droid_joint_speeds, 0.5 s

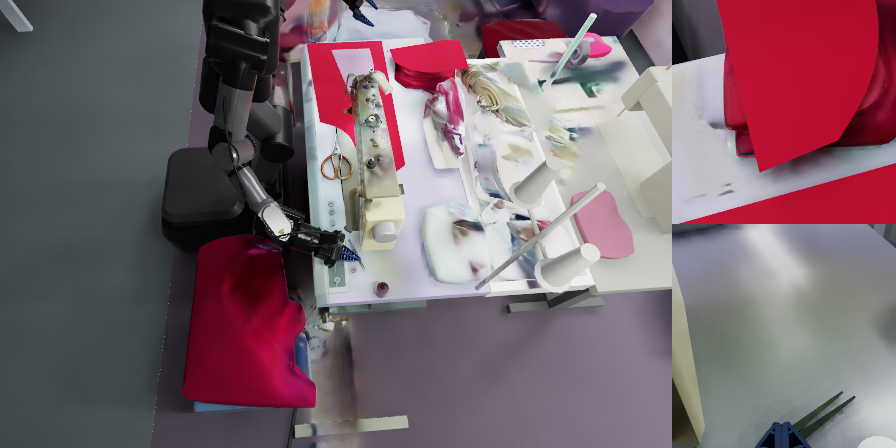R joints 12 -33 -30 -54 42 -33 -20, 282 -625 12, 88 -25 -41, -28 -96 0, 0. L joints -6 19 28 -125 -135 -82 -68, 431 325 201, 76 -20 -62, -25 -97 -1, 101. Camera 163 -1063 1175, 5 44 -90, 100 -8 1

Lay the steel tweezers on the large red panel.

[0.39, 0.20, 0.34, -1.03, 0.07, 1.15, 0.46, 0.85, 0.00, 0.00, 0.00, 0.00, 0.00, 0.00, 0.00, 0.00]
